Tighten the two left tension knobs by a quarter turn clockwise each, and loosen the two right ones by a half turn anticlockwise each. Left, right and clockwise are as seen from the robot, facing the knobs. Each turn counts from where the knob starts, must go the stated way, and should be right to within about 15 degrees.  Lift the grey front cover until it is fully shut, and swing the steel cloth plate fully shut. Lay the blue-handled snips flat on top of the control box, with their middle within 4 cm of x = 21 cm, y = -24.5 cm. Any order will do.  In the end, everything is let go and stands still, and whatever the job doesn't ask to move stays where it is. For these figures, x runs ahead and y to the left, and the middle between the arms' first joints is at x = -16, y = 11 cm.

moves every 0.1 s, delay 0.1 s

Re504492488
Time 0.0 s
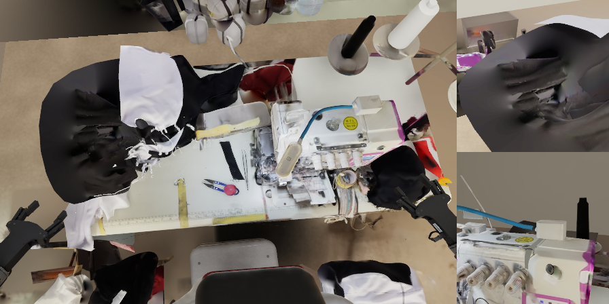C576 R601664274456526586589499546064e588648186 L394664259525558578595503468065e413647180

Re508483477
R503500498e511477473
R504500498e513474475
R504500499e515472478
R504499499e516471482
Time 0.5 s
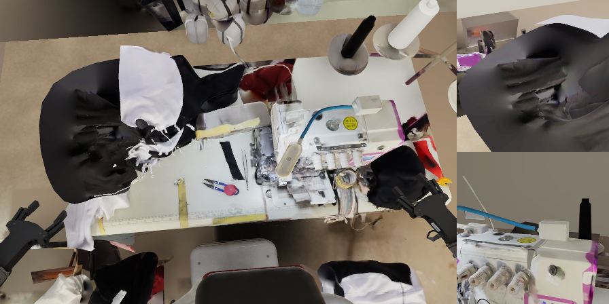C576 R600664274455526585588500547064e593638176 L394664259525558578595503468064e413647180

R507500497e518466482
R509501497499503498500e520461484
R508503498498503499500e522458487
R507504497498502500500e524457492
R506506497498502500500e524456497
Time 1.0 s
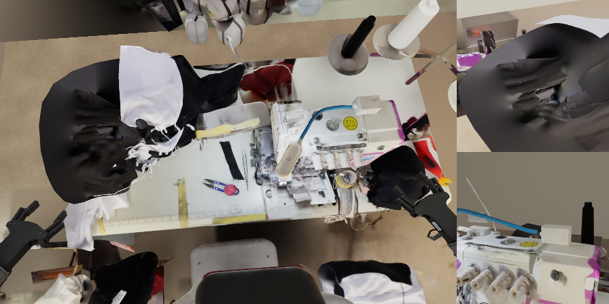C576 R600663275454525585588498548064e600626171 L394664259525558578595503468064e413647180

R506507497497503500500e525455501
R506507497497503500500e527452506
R506506497498503500500e529451513
R507506497498503500500e530450519
R509508497497504500500e531449526
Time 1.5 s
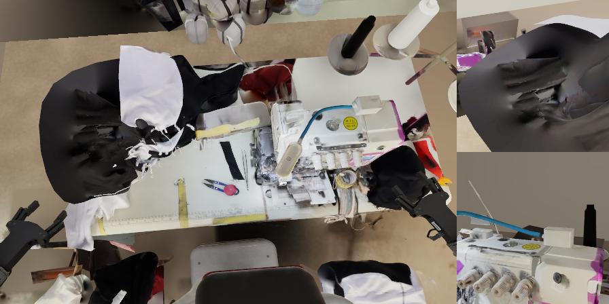C576 R598662275453524585587499549064e607614172 L394664259525558578595503468064e413647180

R512510496496504499500
R516512496495505498500
R514513495496505498500e516470516
R511512495496505498500e516471516
R514512495496505498500
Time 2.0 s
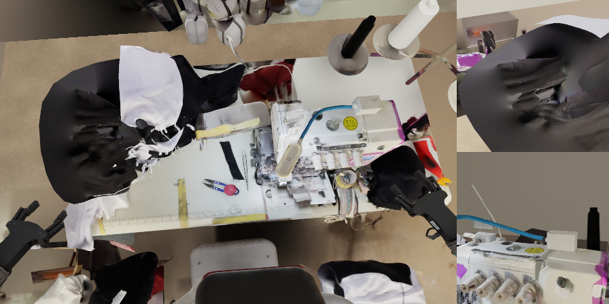C576 R597661275452522585587499550064e612608175 L394664259525558578595503468064e413647180

R516513495495505498500
R515514494495505497500
R515514494495505497500
R516515493495505497500
R511510495497505499500
